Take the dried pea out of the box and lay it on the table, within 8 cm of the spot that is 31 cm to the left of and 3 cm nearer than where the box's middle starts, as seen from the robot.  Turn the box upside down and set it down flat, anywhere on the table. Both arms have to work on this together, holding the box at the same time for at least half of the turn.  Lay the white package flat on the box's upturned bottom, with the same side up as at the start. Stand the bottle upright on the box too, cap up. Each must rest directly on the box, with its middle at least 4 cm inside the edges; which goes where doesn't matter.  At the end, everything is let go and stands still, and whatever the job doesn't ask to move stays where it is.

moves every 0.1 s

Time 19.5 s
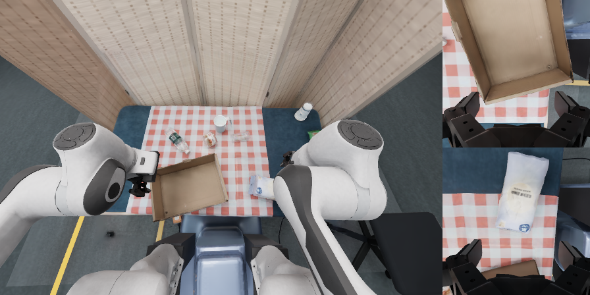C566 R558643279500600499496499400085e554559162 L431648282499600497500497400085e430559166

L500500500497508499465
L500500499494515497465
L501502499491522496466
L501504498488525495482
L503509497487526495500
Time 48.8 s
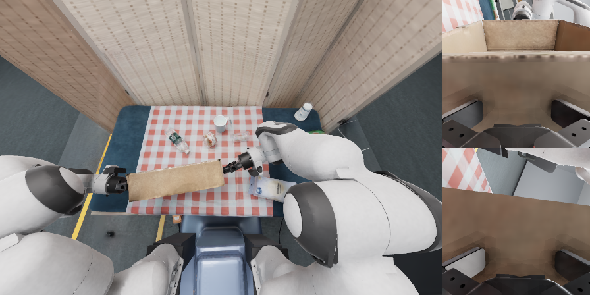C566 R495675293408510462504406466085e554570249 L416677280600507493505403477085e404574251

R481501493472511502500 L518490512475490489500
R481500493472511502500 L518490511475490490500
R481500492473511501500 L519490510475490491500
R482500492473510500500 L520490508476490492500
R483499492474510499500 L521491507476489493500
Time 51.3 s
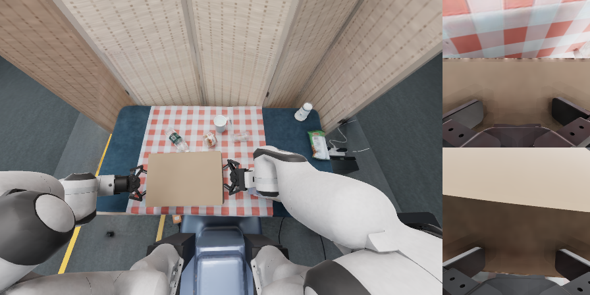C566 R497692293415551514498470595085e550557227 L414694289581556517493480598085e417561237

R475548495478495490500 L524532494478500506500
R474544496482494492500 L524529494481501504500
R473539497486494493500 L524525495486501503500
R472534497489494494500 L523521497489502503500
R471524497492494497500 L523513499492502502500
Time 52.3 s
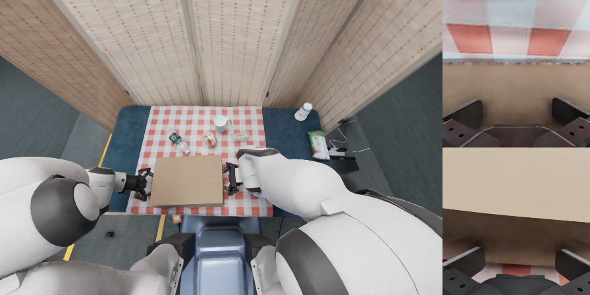C566 R498709293428569506497488599085e545563236 L413709288570571505494499600085e421564243

R471515496497495499500 L526504498
R471516496497495501500 L527504499
R470516497497495502500 L526505499
R469514497497495503500 L526505499
R469511497498495503500 L526505499
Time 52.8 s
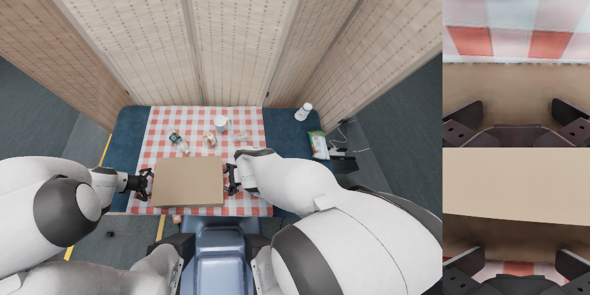C566 R499712293431572505496490599085e543564238 L413710288568573504495499600085e422564244

R468508498498495504500 L525505499
R468507498499495504500 L525505499
R468507498499495504500 L525505499
R468507498499495504500 L525505499
R468507498499495504500 L525505499
R468507498499495504500 L525505499
R483507499499497502500 L513505500499500499500
R498508500500500500500 L501505500500500500500
R503508500 L497505500
R514493499 L486492500
R525478499 L475479498
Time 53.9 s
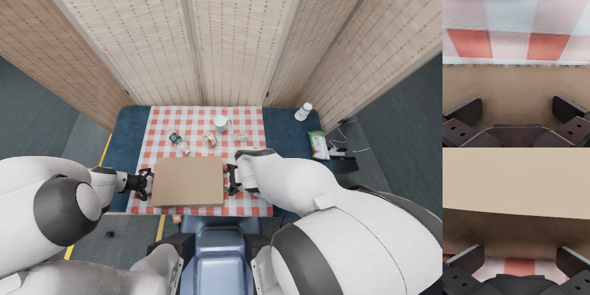C566 R500713293431572505497490599085e544564238 L412710288568573504495499600085e422564244

R527465499506492500500 L471463497
R526455499510485500500 L471449498
R519449498514481500500 L479438500501498498500
R514447497516478500500 L488431500502497498500
R509449495517476500500 L503431499502498499500
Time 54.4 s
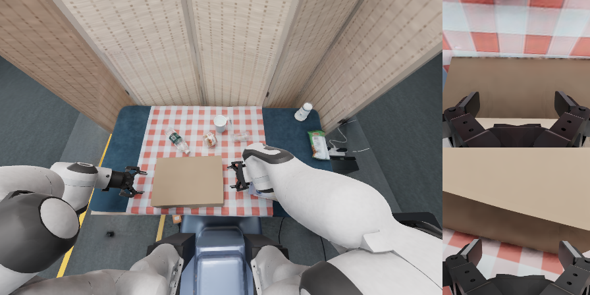C566 R509698294432573504480476595085e550557225 L402695288567575501496502600085e419559233

R508451494517475499500 L515433498502499499500
R512455493517476499460 L532447496501501500460
R516459493516477499460 L545460494501502500460
R517470493513481499460 L544475493501502500460
R524477491512482499462 L546487494500502502462
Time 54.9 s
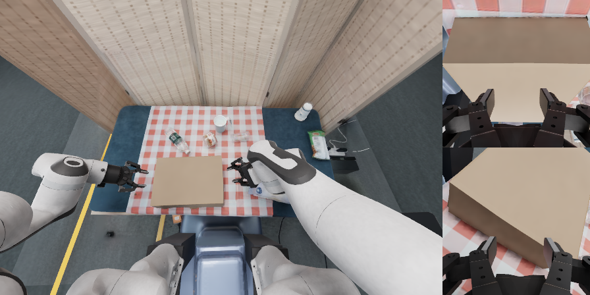C566 R511683293432574502458459581048e554553210 L411679289567574500499502600048e419553214

R530482489513481498476 L546494494500502504478
R528487489511483498487 L538497495500501504486
R533490489511482498500 L541497495500502504500
R535493488512481498500 L543496495501502504500
R532496490511483498500 L537496496501501503500
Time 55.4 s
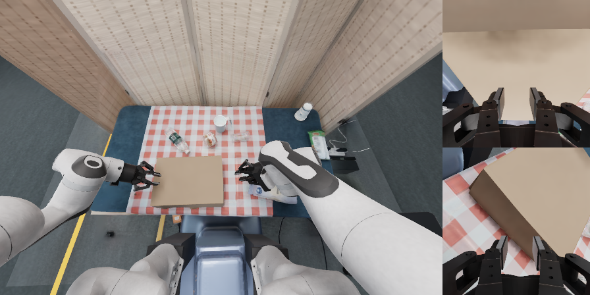C566 R521679290434575500442449564030e557552203 L426679288565576495503504600030e420552208

R534498489511483498500 L541495496501501503500
R537499488512481497500 L543495497501500503500
R532499489510483498500 L538495498502500503500
R535499489511482498500 L542495499502500503500
R537499488512481498500 L545494499
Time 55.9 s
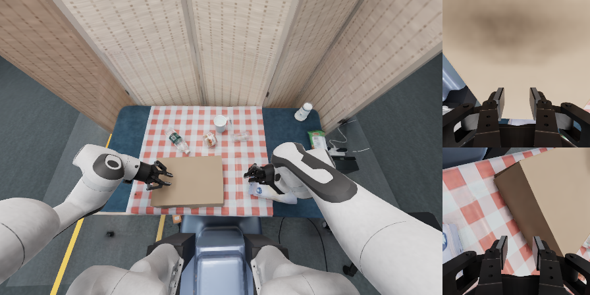C566 R531679288435576499431442543030e559552201 L440680288561578490507506600030e422552206

R533499489511483498500 L539494499502499502500
R535499489512483498500 L541495498501499502500
R537499488512481497500 L543495498501500502500
R533499489510483497500 L537495498
R535498488511483497500 L540495498502500502500
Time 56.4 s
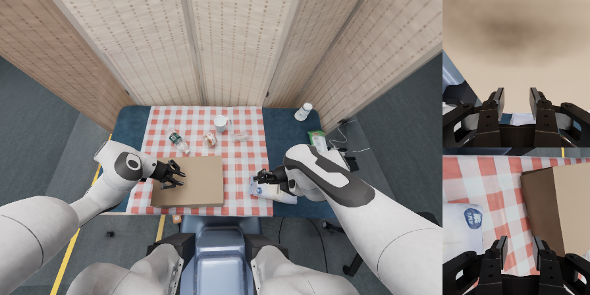C566 R542679285437578498424439520030e560552199 L455679288559580487511508599030e424552205

R537498488512482497500 L543496498502500502500
R533499488511484498500 L537496498
R536499488511483498500 L540496498501499502500
R538499487512481497500 L541497498501499503500
R534499488510483497500 L534497499
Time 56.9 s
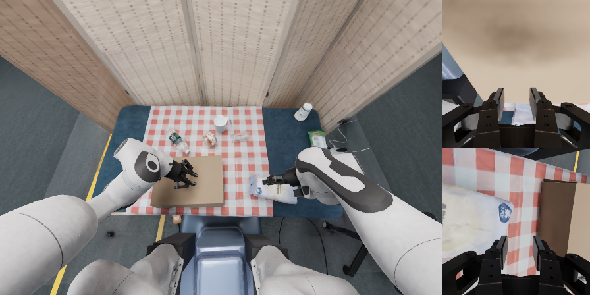C566 R553680282439579499421439495030e562552197 L470679287556581485513509599030e426552206

R536498488511483497500 L538497500501500502500
R538498488512481497500 L540498502500500502500
R534498489510483498500 L535498503
R537498489510483498500 L538500505500500503500
R540498489511482497500 L541502506500501503500
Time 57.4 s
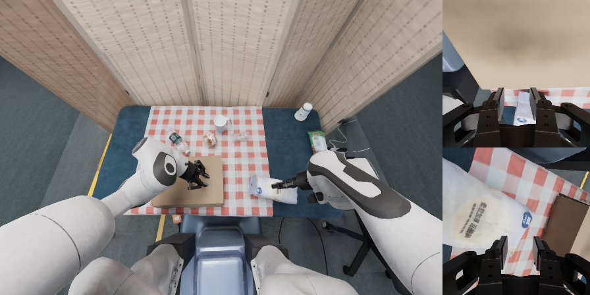C566 R563680278441580500423443471030e563552196 L483678285554582482516510598030e429552206

R537497491510484497500 L536503507
R539497491510483497500 L540503507500500503500
R541497490511481497500 L542503508499500503500
R537498491509483497500 L536503508
R540498490510482497500 L540503508500500502500
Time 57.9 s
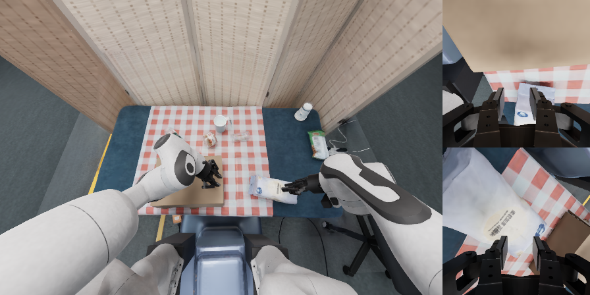C566 R574680276442582502429451449030e565552194 L497678285551584479519513597030e434552211

R542500489511481496500 L543503508500500502500
R538500490509483497500 L537503507
R541501489509483497500 L541502507500500502500
R544502488509481496500 L543502507499500502500
R540503489507483496500 L537502508500500502500
